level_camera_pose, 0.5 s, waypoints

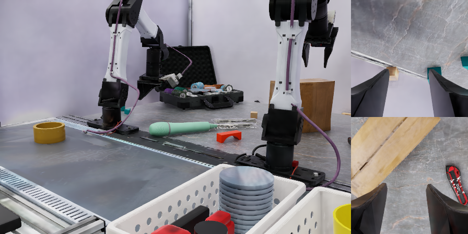R 431 104 1194, 28 82 49, 87 0 -50, 49. L -134 280 1598, -6 100 8, -20 6 -98, 50. Camera 339, 0 23 97, 100 0 0
R608526548528582549587500450049 L467570650494600508480506402050

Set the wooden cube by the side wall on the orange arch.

L446574663491600503463499407050
